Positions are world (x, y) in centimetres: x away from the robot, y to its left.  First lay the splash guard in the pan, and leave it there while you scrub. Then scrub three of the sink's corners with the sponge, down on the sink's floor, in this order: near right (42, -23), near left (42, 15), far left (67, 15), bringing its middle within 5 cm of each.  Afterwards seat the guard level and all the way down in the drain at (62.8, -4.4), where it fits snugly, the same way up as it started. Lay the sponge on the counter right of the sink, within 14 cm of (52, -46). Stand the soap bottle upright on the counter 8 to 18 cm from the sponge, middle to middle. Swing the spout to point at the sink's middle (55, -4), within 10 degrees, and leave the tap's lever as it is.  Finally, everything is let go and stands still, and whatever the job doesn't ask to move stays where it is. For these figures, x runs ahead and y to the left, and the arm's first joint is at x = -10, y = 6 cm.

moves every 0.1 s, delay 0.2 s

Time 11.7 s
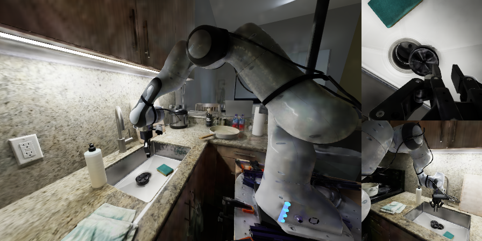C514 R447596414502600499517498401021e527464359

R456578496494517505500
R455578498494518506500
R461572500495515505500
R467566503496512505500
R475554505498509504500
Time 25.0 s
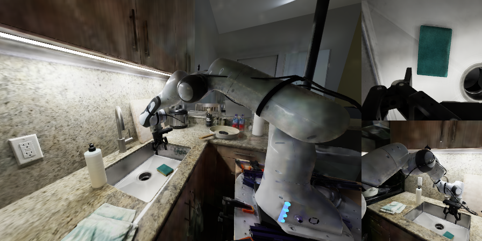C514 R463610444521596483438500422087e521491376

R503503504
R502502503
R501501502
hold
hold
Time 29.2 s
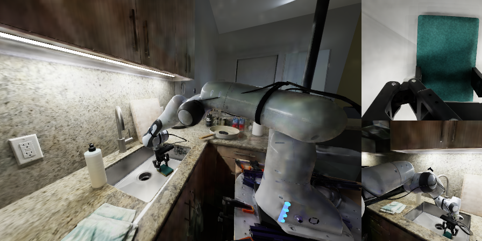C514 R465645443522596484434503425065e519515379

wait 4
R505495500
R509490501500499500490
R523489503502494502490
R536489505504489504490
R554490505503485504490
R568490503501482502490
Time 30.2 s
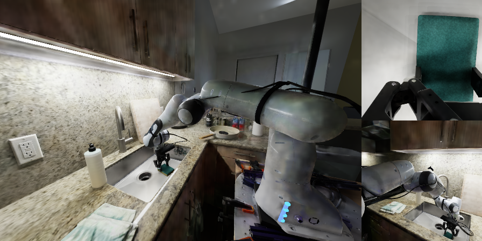C514 R467644445521597486436503423065e520513379

R568494500499482501490
R562497499499483500490
R546499497499487500490
R532501494499490500490
R509502497500494500490
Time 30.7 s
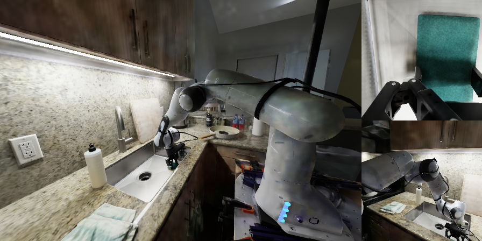C514 R488644449521597491452502412065e522501381

R493503500501496501490
R481503504502497501490
R473503509503498501490
R484503505
R499503499501499500490
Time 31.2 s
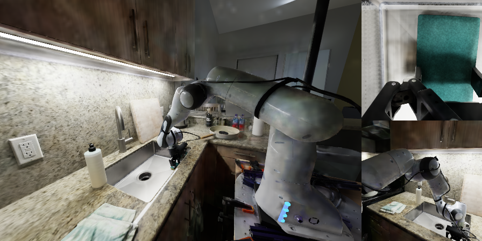C514 R492644449522597491457502410065e523498382

R512503492
R520502489499500499490
R510502494
R499501499500499499490
R487502504502499500490
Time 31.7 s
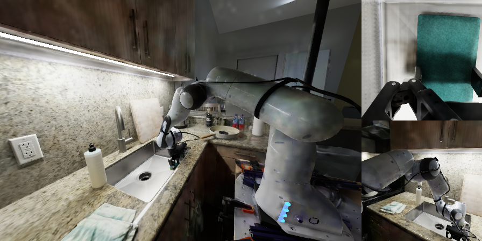C514 R490644450521597492457502410065e523499382

R479502508
R488502504
R500503497500499499490
R513503491
R520502488499500499490
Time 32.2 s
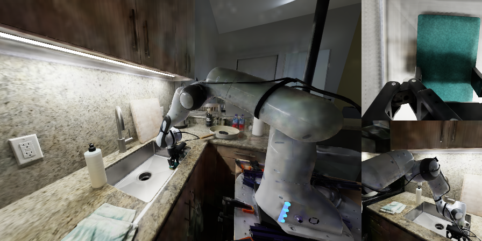C514 R489644451520598493458502409065e523499382

R516501484499502499490
R510501481499505499490
R496500470499513500490
R484500459500520500490
R471499442500529500490
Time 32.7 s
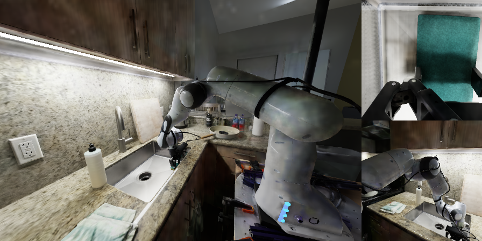C514 R492644449521597492457502410065e523498382

R462499428500536499490
R458499419500540499490
R459499416500542499490
R463499417501543499490
R467499419502543499490
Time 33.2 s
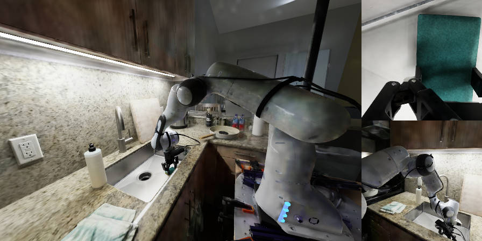C514 R481644430516597484426502433065e519495374

R470499419502543499490
R471499419501543499490
R472500418501544499490
R474500418500544499490
R478500422500541499490
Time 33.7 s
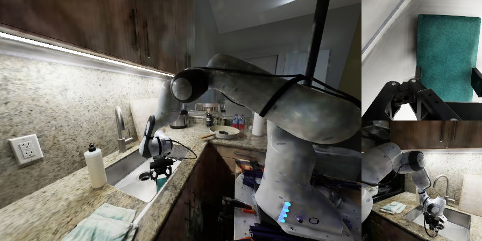C514 R466644403507598479402503480065e513490361

R481500426500538499490
R487501437499532499490
R491501446499527499490
R496501460499520499490
R499501471500515499490
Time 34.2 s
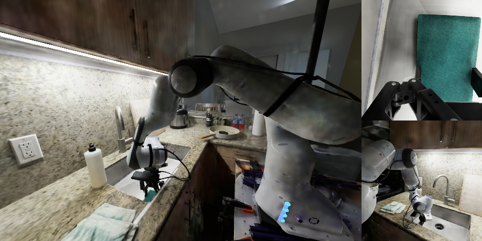C514 R456644379497598478403502524065e511486349

R506503488500510498490
R511504502500506497490
R515503512500504497490
R517503520500503497490
R512503509500502498490
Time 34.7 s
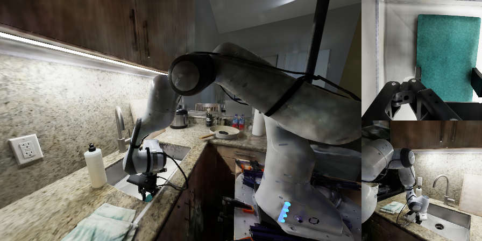C514 R455644372493598479408502540065e510486346

R506503495
R500502481499500499490
R495500472499500500490
R495500473
R497500478
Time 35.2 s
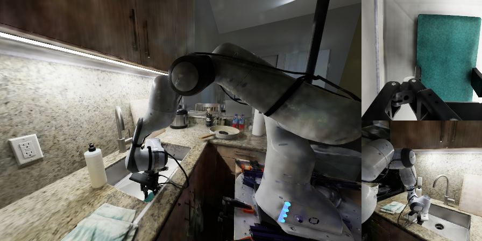C514 R456644375493598479409503541065e510486347

R500501483
R501501487
R502501490
R502500490
R502500491
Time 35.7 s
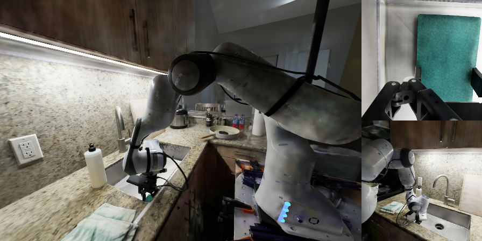C514 R455644371493598479409502540065e510485345

R502500492
R502500495
R501500498
hold
hold
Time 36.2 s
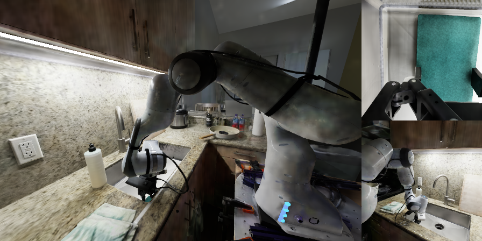C514 R455644369493598479409503542065e510485345

hold
R505501509
R509503517500500499490
R512503525
R515503533500500498490
R510503521
R504503507
R497503492499497500490
R492502483499497501490
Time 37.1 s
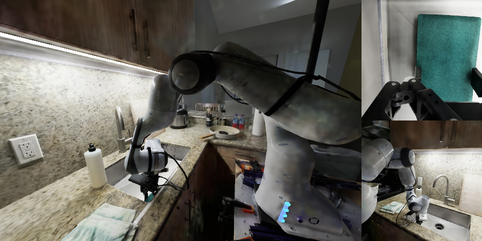C514 R457644373494598480410503544065e510485346

R487502487
R484501495500499502490
R471501509500501502490
R458500521500503503490
R442501533500505503490
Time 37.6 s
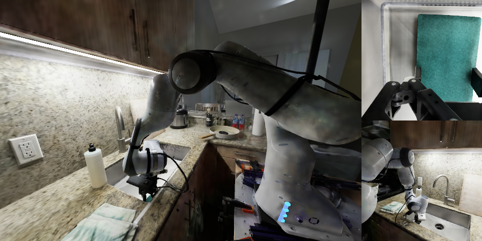C514 R455644369493597479410503543065e510485345

R433502542500505502490
R428504548500506501490
R426505550501506500490
R427507548501505500490
R429508547501504499490
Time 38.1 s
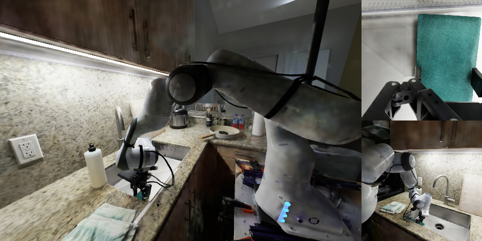C514 R437642378489597479414501551065e508493347

R438509541501503499490
R445509538501503500490
R459509531
R469507525
R487505513
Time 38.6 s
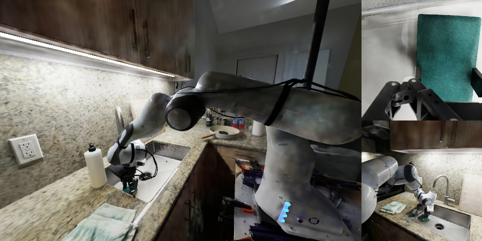C514 R417643390487597479418501557065e506510351

R500504503
R512504494
R518503489
R511502495
R502502502
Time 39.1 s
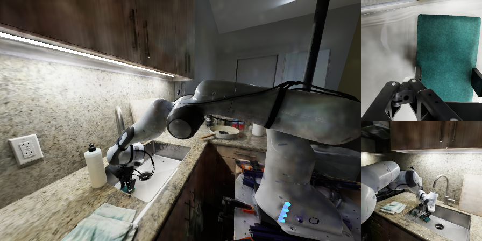C514 R413645392486597480419500558065e506517353

R493502510
R486502517
R493502511
R503503505
R514504496
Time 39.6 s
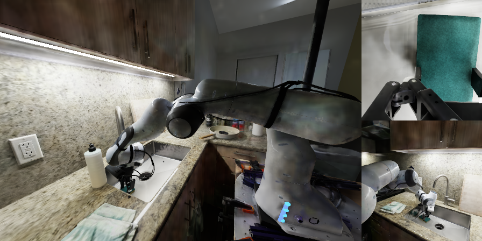C514 R412644391486597480419501558065e506516352

R520503490
R512502496
R504502503
R494501511
R487501518
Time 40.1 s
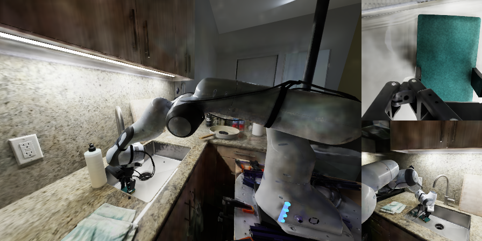C514 R413645391486597481419500559065e506515352

R487501518
R489502517
R493502514
R496502511
R498502510
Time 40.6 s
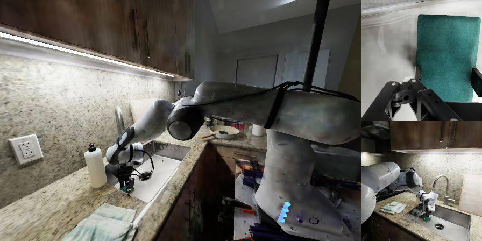C514 R411644393486597479419501558065e507518354

R499502509
R498501509
R498500508
R499501506
R499501503
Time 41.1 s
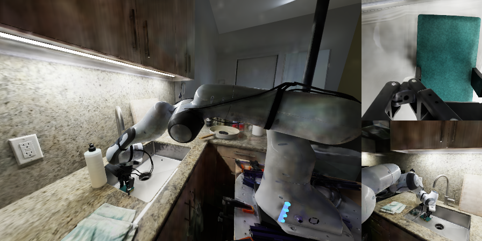C514 R410645394487597480418501557065e507521355

hold
hold
hold
hold
hold
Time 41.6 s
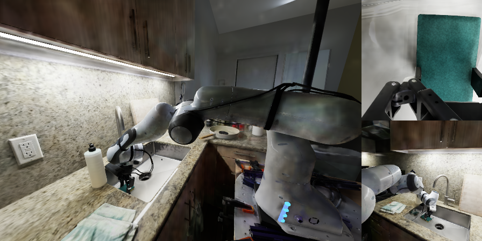C514 R410645396487597480417501556065e508522355

R506498497
R512496496
R529490494500501500490
R545484491
R562470490499503500490
R574457489498504500490
R581443494497505500490
R583432499497506501490
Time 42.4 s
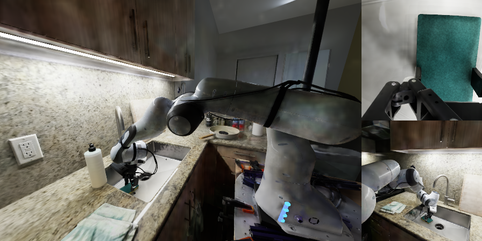C514 R416644398487598483419499559065e507514354

R579426513496507502490
R574425526496507502490
R569428538497507503490
R564432545496507504490
R560435545496507504490
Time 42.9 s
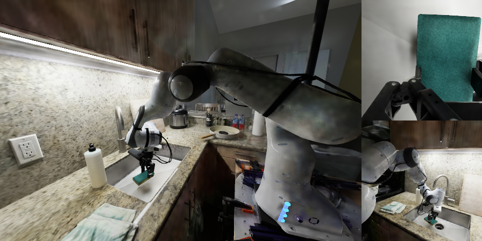C514 R443626410487598485426501567065e513486355

R556437545496506504490
R553439545496506503490
R551440545496505503490
R550445548496505503490
R550449551497506504490
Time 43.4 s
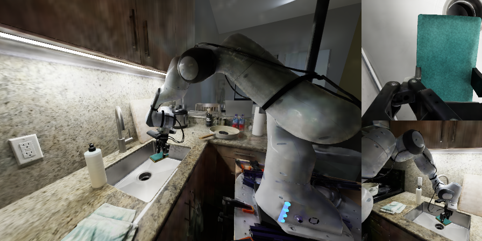C514 R464607435485598487434500575065e523472362

R549457555497506504490
R547463559497506504490
R546471563497506504490
R545478567498506504490
R544487570498506503490
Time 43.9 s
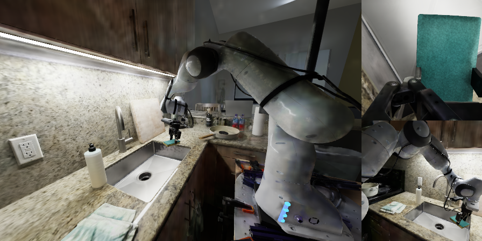C514 R483594457483598487443500582065e531467370

R543493572498506503490
R537497568499505503490
R532498564499505503490
R521504551499504503490
R512510541499503503490
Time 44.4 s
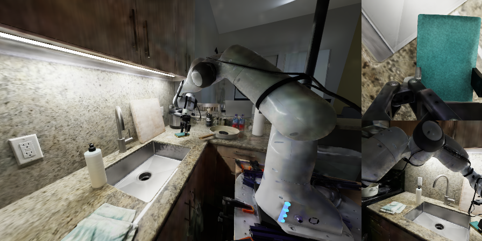C514 R506589487480597489454501589065e539475386

R500521525499502503490
R491531514499501504490
R487530506499501505490
R486525504500501505490
R487515505501501505490
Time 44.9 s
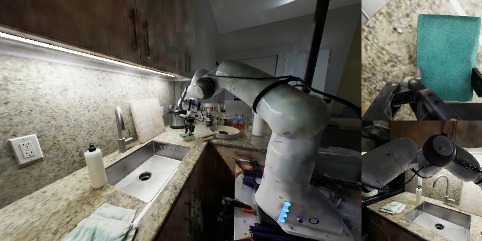C514 R514597498481598488457502590065e543487395

R488508506501501505490
R488500506501501506490
R489496506501501506490
R490495505501501506490
R490495504501501506490
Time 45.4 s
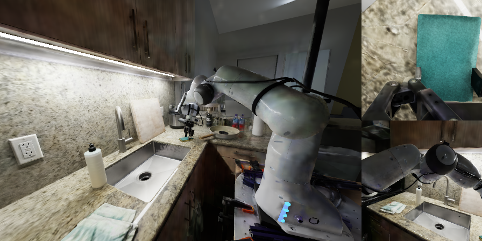C514 R513605498482598488457503590065e542493397

R490495503501501506490
R490495503501501505490
R492495502501500505490
R494495501501500503490
R497496500
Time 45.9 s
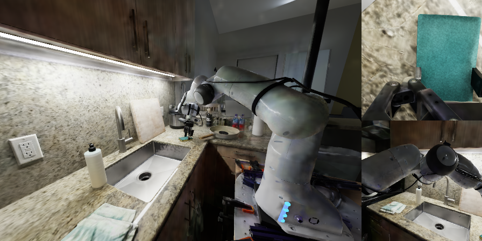C514 R512605499480597488458502591065e543493397

R498496499
R499496498
R500496498
R501497498
R502498498
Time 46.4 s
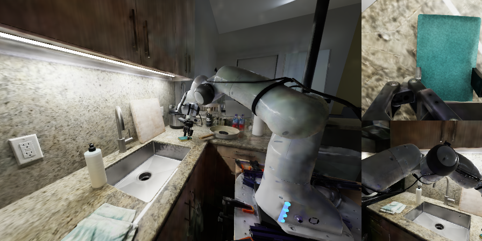C514 R510604500477597489458500591065e543493398

R502499497
R502500497
R502500498
hold
hold
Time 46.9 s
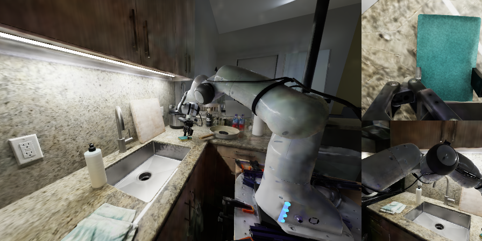C514 R511604500477597489457500591065e543493397

hold
hold
hold
R500496500500500500522
R500492500500500500522
R500479500500500500522
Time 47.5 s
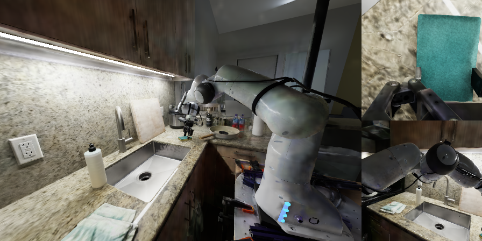C514 R511604499477597489458500591065e543492397

R500468499500500500516
R505452499499499499506
R510440497499498498500
R529443501500495495500
R544450504502493492500
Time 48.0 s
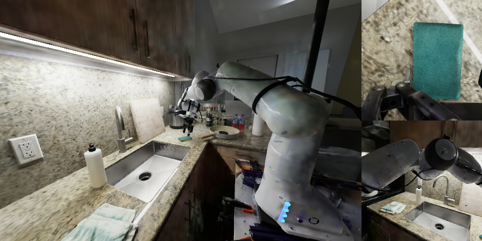C514 R510594501475596491457498590087e545488396

R566463510504489490500
R581473515505487488500
R591478519505485487500
R595479521506484487500
R595478523507483487500
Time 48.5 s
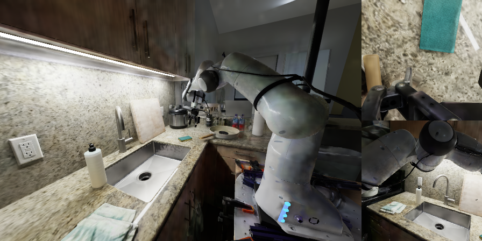C514 R525577506482598495449495586087e548478394

R593477525508483487500
R592480527508483487500
R592483528508483487500
R587490528508484488500
R582495527507486489500
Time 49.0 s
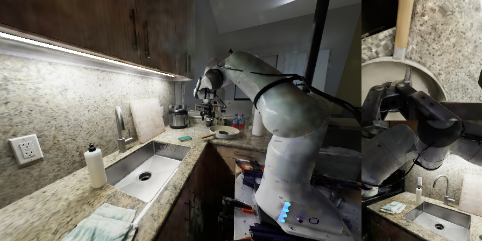C514 R561569515497600502432496573087e556475396

R569500524506488490500
R558504522505490491500
R541506518503493492500
R527507516502494493500
R514505514501496494500
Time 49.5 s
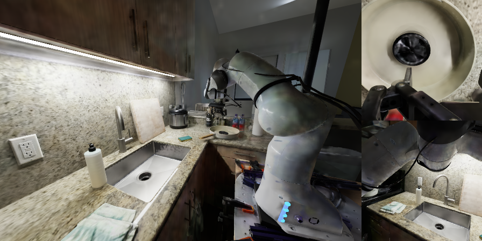C514 R593566523505599512420497560087e565475400

R507503513501497495500
R504502513501498496500
R504502512501498496500
R504502511501499496500
R504502511501499496500
